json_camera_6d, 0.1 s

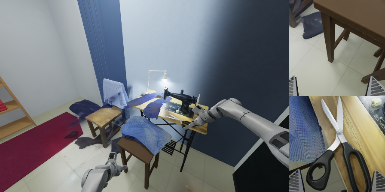R 374 250 845, -29 55 78, 81 -30 51, 119. L -202 541 762, 0 50 87, 100 -1 0, 119. Base. Camera 659, 0 -87 -50
{"right": {"position": [0.374, 0.250, 0.845], "rotation": [-0.517, -0.779, 0.356, 0.806, -0.304, 0.507], "gripper": 0.119}, "left": {"position": [-0.202, 0.541, 0.762], "rotation": [-0.014, -0.868, 0.496, 1.000, -0.014, 0.004], "gripper": 0.119}, "base": [0.000, 0.000, 0.000]}

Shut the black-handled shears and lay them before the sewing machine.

{"right": {"position": [0.372, 0.253, 0.850], "rotation": [-0.517, -0.779, 0.355, 0.806, -0.303, 0.508], "gripper": 0.118}, "left": {"position": [-0.202, 0.541, 0.762], "rotation": [-0.014, -0.868, 0.497, 1.000, -0.014, 0.004], "gripper": 0.119}, "base": [0.000, 0.000, 0.000]}
